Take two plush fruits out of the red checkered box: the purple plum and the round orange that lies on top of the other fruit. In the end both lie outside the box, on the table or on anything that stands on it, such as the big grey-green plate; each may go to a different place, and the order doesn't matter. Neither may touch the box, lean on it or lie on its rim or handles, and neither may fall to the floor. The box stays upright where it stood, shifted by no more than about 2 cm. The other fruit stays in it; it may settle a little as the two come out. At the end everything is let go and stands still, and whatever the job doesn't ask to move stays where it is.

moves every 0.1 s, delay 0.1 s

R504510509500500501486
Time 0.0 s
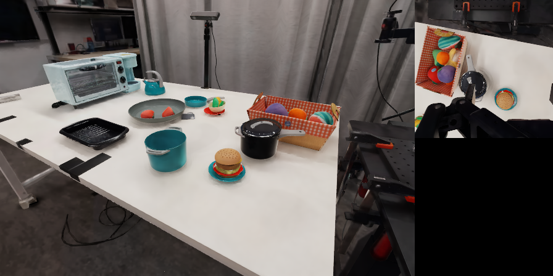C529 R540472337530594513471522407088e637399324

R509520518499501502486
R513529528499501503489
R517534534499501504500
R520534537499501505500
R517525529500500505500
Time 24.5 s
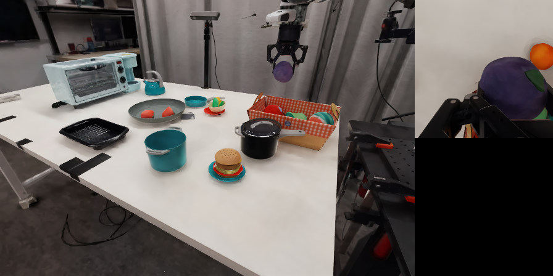C529 R570543454500600503593501463067e618411367

R503525541496501500490
R502535538496501500490
R501543533496501500490
R497550524496501500490
R494553518497500500490
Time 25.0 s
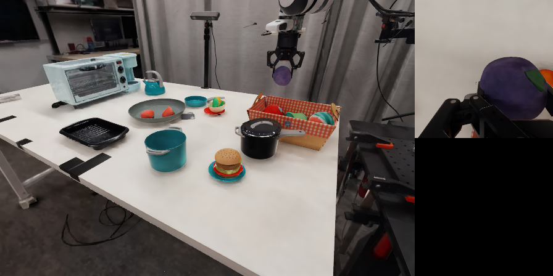C529 R575552466501600502593500463067e616418377

R492554514
R491542511
R492537509
R492532509
R493530508
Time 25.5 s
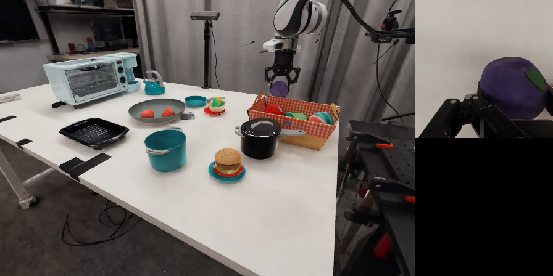C529 R575567469501600500593498464067e613427386

R493528507
R494522506
R494519506
R494517506
R494516506
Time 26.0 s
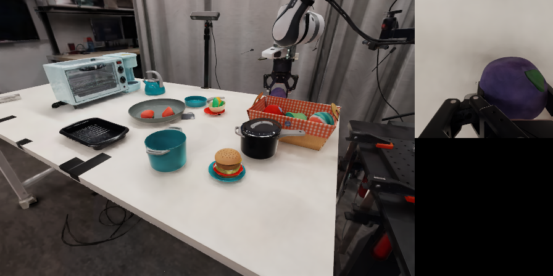C529 R574574469501600500593499464067e612431389

R494517505
R495515505
R495515505
R495515505
R495513505
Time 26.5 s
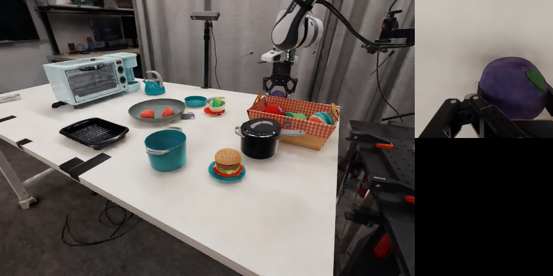C529 R574577469501600500593499463067e611433391

R494511505
R494509504
R494508504
R495507504
R495507504
R495507503
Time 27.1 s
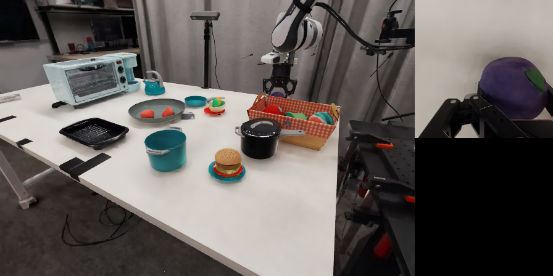C529 R574579470501600500593499463067e611435391

R495505502
R496503501
R497501500
R498500499
hold
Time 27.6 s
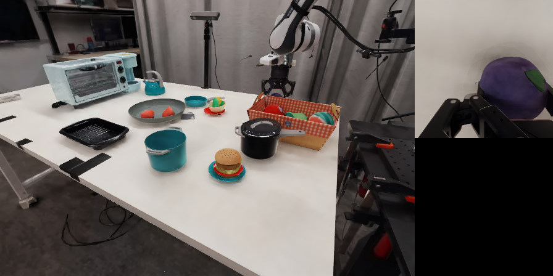C529 R573580471500600500593499463067e610436392

hold
R502499499
R502499499
R502499499
R502499499
R502499499
R502499499
R502499499
R501499499
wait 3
R501499498500500500521
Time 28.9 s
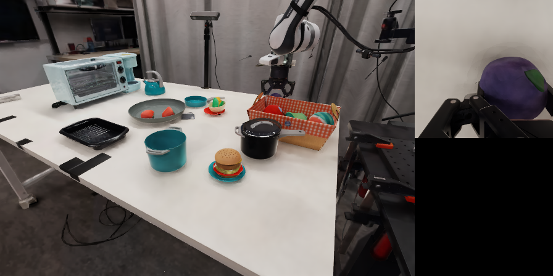C529 R573580471501600500593499463067e610437392

R501499498500500500521
R501499498500500500521
R501499498500500500514
R501499499500500500505
hold
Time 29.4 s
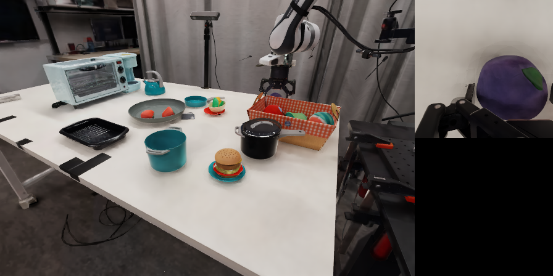C529 R573580471501600500593499463088e610436392

hold
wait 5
R500489500
R500479500
R500462500
R501448498
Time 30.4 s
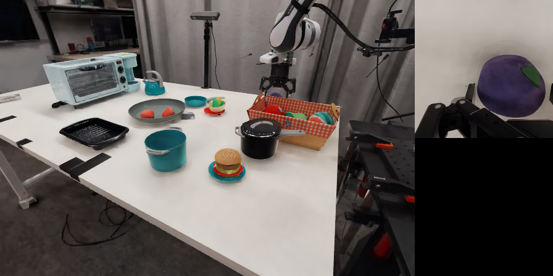C529 R573577471500600501593500463088e610434391

R501439496
R502436495
R503444493
R503454493
R503473493
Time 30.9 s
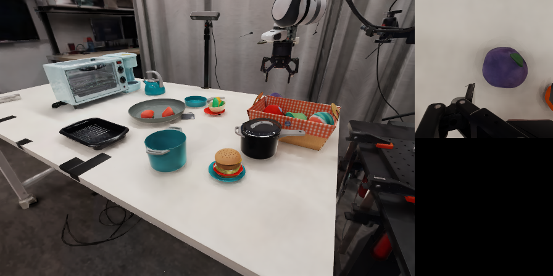C529 R572556472500600501593500463088e614424383

R502488494
R501499495
R501503497
R500502499
hold
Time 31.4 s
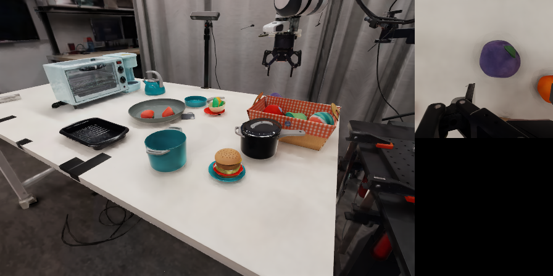C529 R573551470501600500593500463088e615421380

R500500503
R500500504
R499500504
R499500504
R499500503
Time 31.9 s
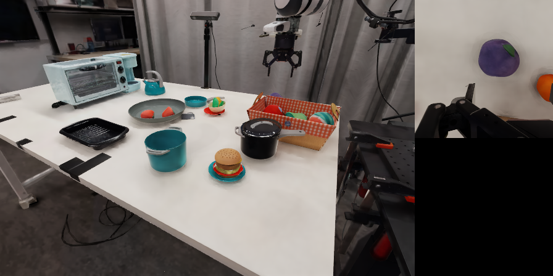C529 R573551470500600499593500463088e616421380

R499501503
R500502502
R500502502
R500502501
hold
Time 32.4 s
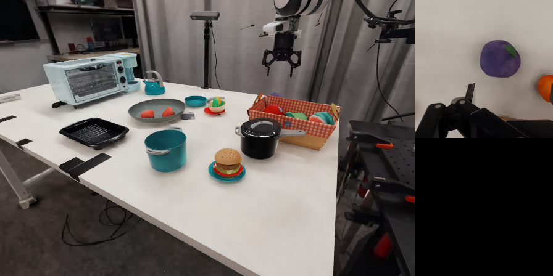C529 R573551470500600499593499463088e616421381

hold
hold
hold
hold
hold
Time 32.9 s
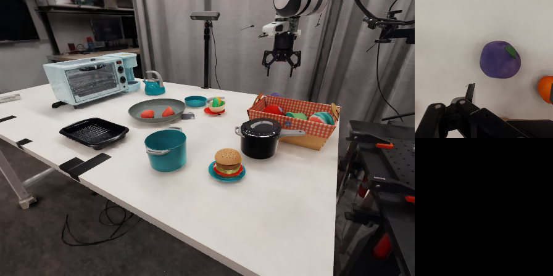C529 R573552471501600500593499464088e616421381

hold
hold
hold
hold
hold
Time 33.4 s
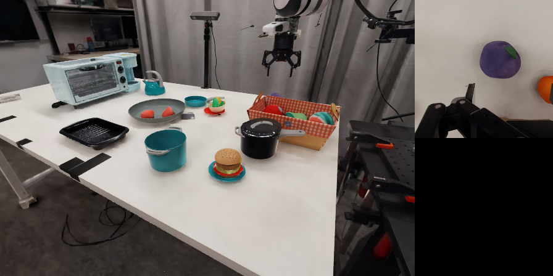C529 R573552471501600500593499463088e616421381

hold
hold
hold
hold
hold
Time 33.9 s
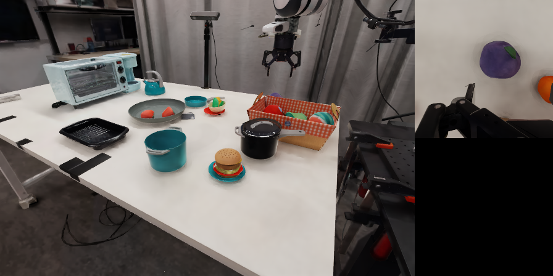C529 R573552471501600500593499463088e616421381

done
